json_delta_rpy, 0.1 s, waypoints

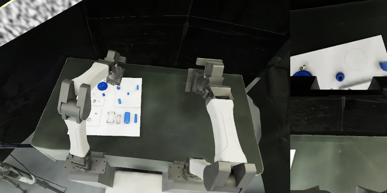R 343 -245 241, 76 1 -65, 0 -100 -1, 73. L 438 164 66, 42 -9 -90, -19 -98 0, 30. Camera -118 -25 899, 51 2 -86, 7 -100 3

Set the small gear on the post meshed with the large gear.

{"right": {"position": {"x": -0.1, "y": 0.0, "z": -0.2}}, "left": {"position": {"x": 14.7, "y": -2.2, "z": -23.3}, "rotation": {"roll": 0.1, "pitch": 0.1, "yaw": 0.6}}}
